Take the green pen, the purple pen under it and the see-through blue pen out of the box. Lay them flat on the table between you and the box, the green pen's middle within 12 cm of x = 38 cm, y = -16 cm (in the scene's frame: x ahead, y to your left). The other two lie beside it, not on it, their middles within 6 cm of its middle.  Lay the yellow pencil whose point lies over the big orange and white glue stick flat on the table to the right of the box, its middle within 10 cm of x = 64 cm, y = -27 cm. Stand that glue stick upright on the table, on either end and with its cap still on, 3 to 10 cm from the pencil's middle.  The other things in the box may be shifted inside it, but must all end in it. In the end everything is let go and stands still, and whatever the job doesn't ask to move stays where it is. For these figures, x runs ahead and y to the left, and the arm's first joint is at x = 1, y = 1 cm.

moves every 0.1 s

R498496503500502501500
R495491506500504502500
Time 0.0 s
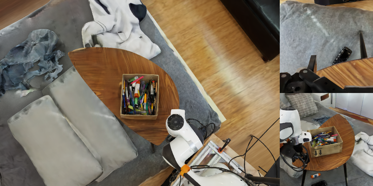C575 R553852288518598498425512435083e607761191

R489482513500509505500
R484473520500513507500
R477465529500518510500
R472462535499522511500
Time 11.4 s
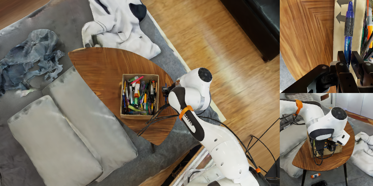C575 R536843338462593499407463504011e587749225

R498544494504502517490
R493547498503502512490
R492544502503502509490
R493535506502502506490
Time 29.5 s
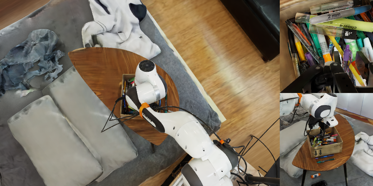C575 R503853333492598481406499533023e565753246

R500497503501503498500
R501496503501503498500
R501497502501503498500
R501498501501503498500
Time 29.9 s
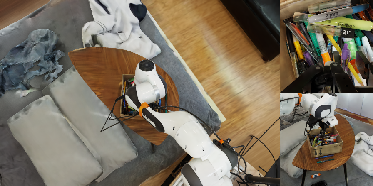C575 R502853334492598481406499534023e565753246

R502499501501502498500
R503499501
R503499501
R503499501
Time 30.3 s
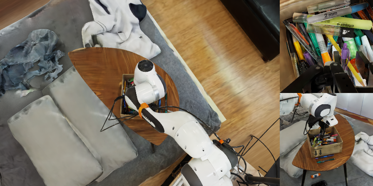C575 R502852334493598482407500535023e565753246

R502499500
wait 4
R500502499498499501500
R500505499497498501500
R499508498495497502500
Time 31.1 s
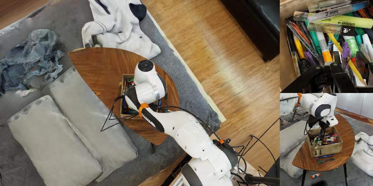C575 R503853334493598482407500536023e565754246

R498512498494496502500
R496514497494496502500
R495514497495497503500
R494512497496498503500
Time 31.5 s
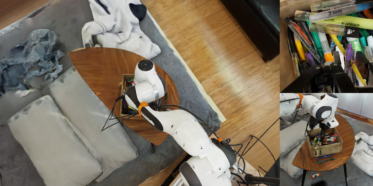C575 R503855334494598479406501534023e564754248

R494509497497498503500
R494508497497498503500
R494509497498498503500
R495508498498498503500
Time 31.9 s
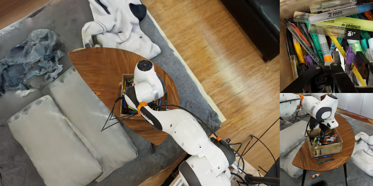C575 R503857333495597478406502533023e563754248

R495507498498499503500
R495506499498499503500
R495505499498499503500
R495504499499499503500
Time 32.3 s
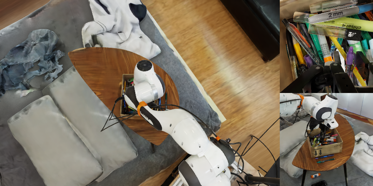C575 R503858333495597478406502533023e563755249

R495504499499499504500
R496503500499499503477
R498503501499499502477
R500502501500499501481
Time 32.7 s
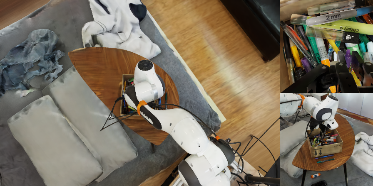C575 R502859333492597476405501532010e563755249

R500501502500500501489
R500500501501500500492
R500500501501500500492
R500500501501500500492
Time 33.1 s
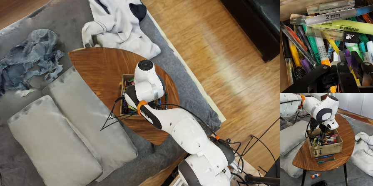C575 R502859333492597476405500532009e563755249

hold
R500493499
R500486498
R501477497502498500492
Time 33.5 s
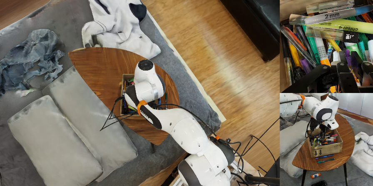C575 R502858333492597477405500532009e563755249

R502467496503497500492
R509454494507492500492
R517445492511488500492
R538448492514485500492
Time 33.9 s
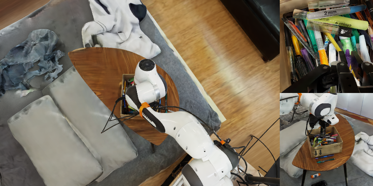C575 R502848335491598484403495525009e567753244

R556456492515483500492
R565472492514485500492
R566486494512488500492
R552495494509491500492
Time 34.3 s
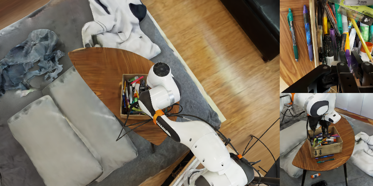C575 R516839336491599495401491512009e577750234

R538499493507493499492
R522500493505496499492
R513500493503497498492
R508500494502498498492
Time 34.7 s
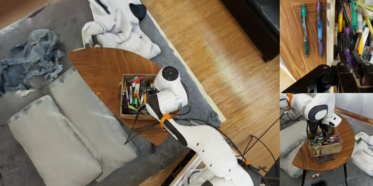C575 R523839335490599499401490506009e581749229

R507499496
R506499496
R506498497
R505498496
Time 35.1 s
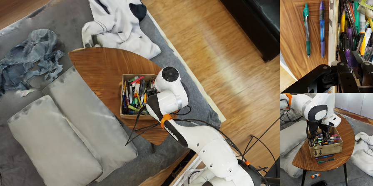C575 R524839335491600500401491505009e582749229

R503498497
R502498497
hold
hold
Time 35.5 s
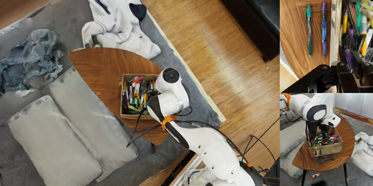C575 R525838334491600500400491504009e583749227

hold
hold
hold
hold
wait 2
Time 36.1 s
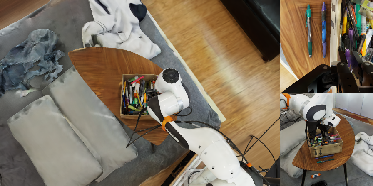C575 R525838334491600500400491505009e583749227

hold
hold
R512501494501501499492
R525501487503501499492
R537502479504500499492
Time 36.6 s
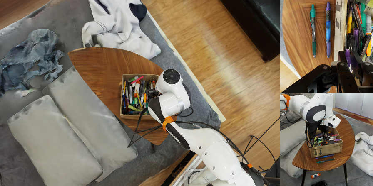C575 R527839334493600501400493505009e583749227

R543500473505500499492
R543498469506500500492
R540507469507499500492
R537516469507499500492
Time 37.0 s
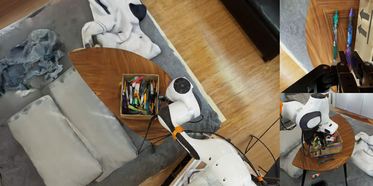C575 R541840328496600506400496506009e591750215

R532523472506499500492
R521533478505499500492
R510540485505499500492
R502543491504499500492
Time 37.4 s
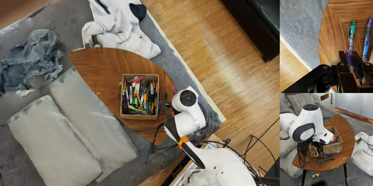C575 R548848323497599511400496506009e595752208

R498545494503500500492
R497542497
R498532500
R499528501
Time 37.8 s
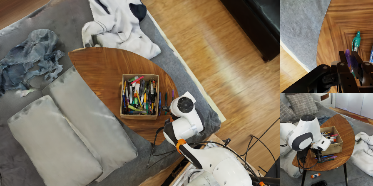C575 R547861321497599513400496505009e593751210

R499524503
R499522503
R499519502
R499513502
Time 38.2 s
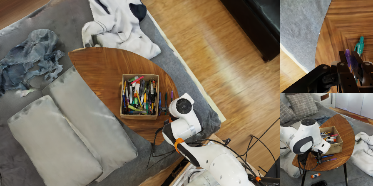C575 R546866321497599513400496505009e591751213

R500511502
R500510502
R500510501
R500511501
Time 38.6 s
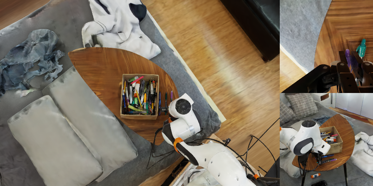C575 R546869321497599514400496505009e590750215

R500512501
R500511501
R500508501500500500514
R501505501500500500510
